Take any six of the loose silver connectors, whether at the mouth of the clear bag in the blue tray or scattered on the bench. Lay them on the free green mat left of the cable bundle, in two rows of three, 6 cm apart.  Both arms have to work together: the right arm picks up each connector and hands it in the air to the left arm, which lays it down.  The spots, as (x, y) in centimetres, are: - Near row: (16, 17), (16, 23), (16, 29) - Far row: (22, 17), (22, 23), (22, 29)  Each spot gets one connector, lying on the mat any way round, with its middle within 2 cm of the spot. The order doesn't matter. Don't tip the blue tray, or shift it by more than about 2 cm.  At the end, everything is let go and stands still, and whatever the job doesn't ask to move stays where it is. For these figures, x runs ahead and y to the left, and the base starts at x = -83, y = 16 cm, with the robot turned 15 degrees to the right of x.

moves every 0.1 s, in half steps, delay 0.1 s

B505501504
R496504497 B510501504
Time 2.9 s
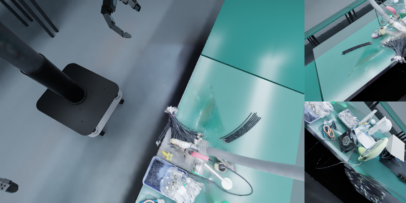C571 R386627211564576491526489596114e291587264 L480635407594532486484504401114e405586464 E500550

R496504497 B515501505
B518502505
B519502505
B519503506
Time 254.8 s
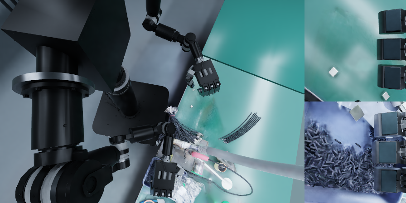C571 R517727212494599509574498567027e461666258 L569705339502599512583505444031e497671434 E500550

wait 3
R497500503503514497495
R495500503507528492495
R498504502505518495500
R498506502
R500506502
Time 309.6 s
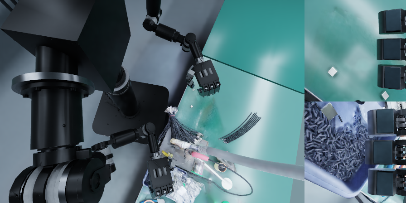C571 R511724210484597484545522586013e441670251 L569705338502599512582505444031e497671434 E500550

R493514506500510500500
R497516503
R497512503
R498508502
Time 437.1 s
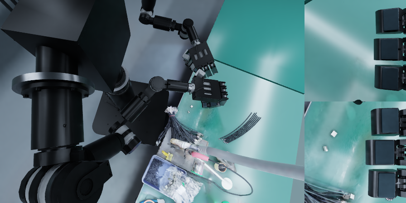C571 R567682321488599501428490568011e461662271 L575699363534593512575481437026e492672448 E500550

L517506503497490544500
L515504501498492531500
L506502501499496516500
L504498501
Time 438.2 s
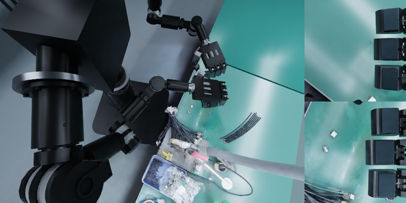C571 R568682322488599501428490568011e461662272 L579701365502599512583505444026e502671448 E500550

B498518500
B498518500
B498519500
B498519500
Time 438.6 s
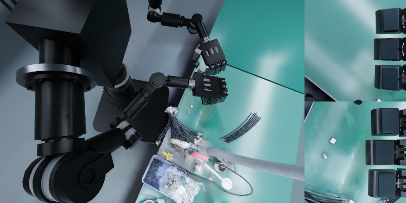C571 R568682327488599501428490568011e462662277 L580701370502599512583505444026e503671453 E500550

B498519500
B498519500
B499519500
B499519500
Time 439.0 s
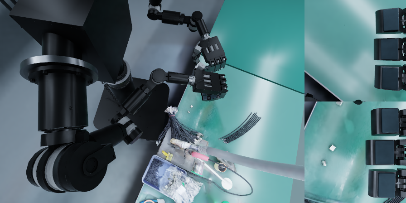C571 R569682331488599501428490568011e463662281 L580701374502599512583505444026e504671457 E500550

B499518500
B498518500
B498518500
B498519500
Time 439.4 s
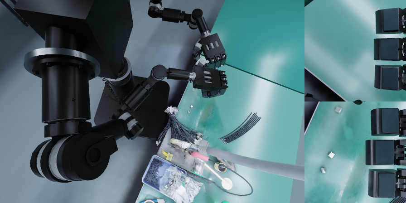C571 R570682336488599501428490568011e464662286 L581701379502599512583505444026e505671462 E500550

B498519500
B498519500
B498519500
B499518500
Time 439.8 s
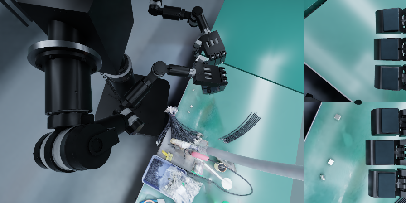C571 R571682341488599501428490568011e464662291 L582701384502599512583505444026e505671467 E500550

B499518500
B499514500
B499509500
hold
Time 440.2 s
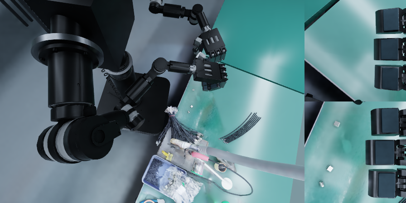C571 R571682345488599501428490568011e465662295 L583701388502599512583505444026e506671471 E500550

hold
hold
hold
R496510482498508500500
R493522467498514500500
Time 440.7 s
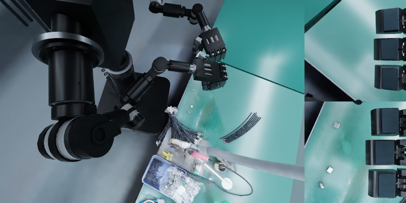C571 R572682344488599501429491570011e465662295 L583701388502599512583505444026e506671471 E500550

R489538441496522499507
R483554420494530499507
R479558412494534499500
R482558414494534499505e503510477
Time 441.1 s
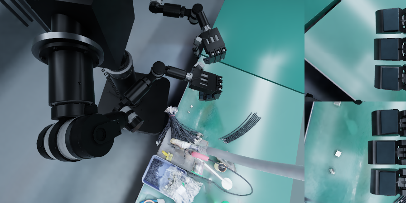C571 R568693330489599501446493584017e463664292 L583701388502599512583505444026e506671471 E500550

R482558414494534499509e508508480
R481556412494534499505
R482556426494530499500
R485558442494526499500
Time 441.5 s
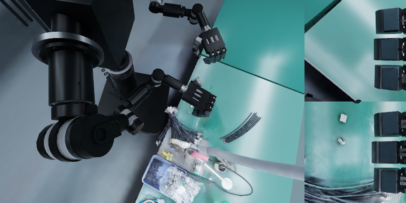C571 R564706312489599500468497595025e464665291 L583701388502599512583505444026e506671471 E500550

R487558460496522499500
R489558478496518499500
R491544488496512501500
R494528493498508500500
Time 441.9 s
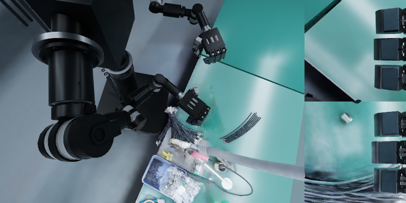C571 R561719306489599498481500598025e467663294 L583701388502599512583505444026e506671471 E500550

R498514498
hold
hold
hold
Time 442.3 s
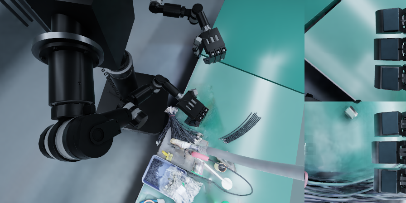C571 R561721305489599498483500599025e468661296 L583701388502599512583505444026e506671471 E500550

hold
R502506500504502499500
R502512500505502497500
R502520500507502496500
R502528498507504496500
R502524498
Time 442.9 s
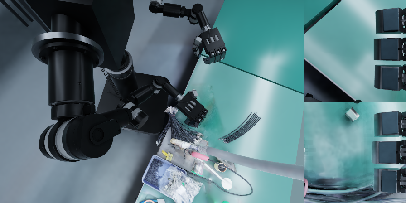C571 R562723305492600503485496599025e469661297 L583701388502599512583505444026e506671471 E500550

R500518500
R500514502
R500512502
R500508500
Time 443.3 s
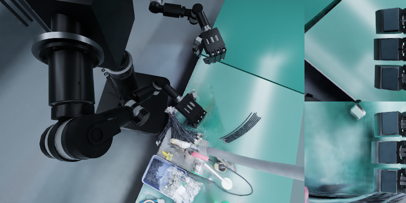C571 R562727305492600504486495599025e470659299 L583701388502599512583505444026e506672471 E500550

R500506500
hold
hold
hold
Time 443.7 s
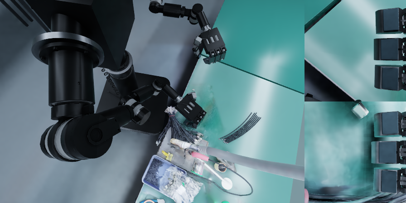C571 R562729305492600504485495599025e471659299 L583701388502599512583505444026e506672471 E500550

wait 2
R500502502502500498500
R500504502
R500506500
hold
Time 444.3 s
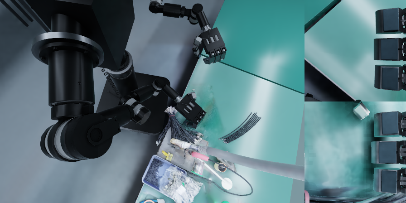C571 R562729306493600504485495599025e471658300 L583701388502599512583505444026e506672471 E500550

R500504500
R500504500
hold
hold
